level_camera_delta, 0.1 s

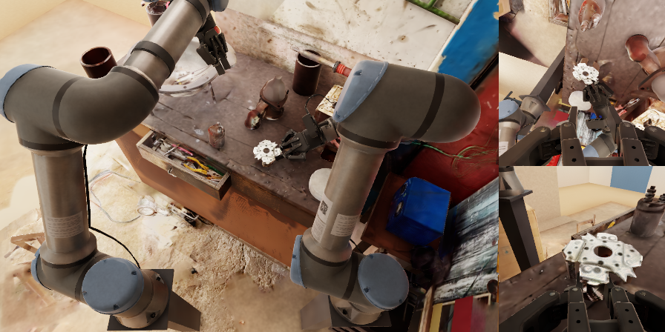R 93 889 603, -89 40 -23, -26 -2 96, 24. L -84 615 737, 41 81 -41, 35 27 90, 36. Camera 929, -1 85 53, 100 1 0

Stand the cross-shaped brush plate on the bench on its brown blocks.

R502513498499500500476 L500500500500500500501
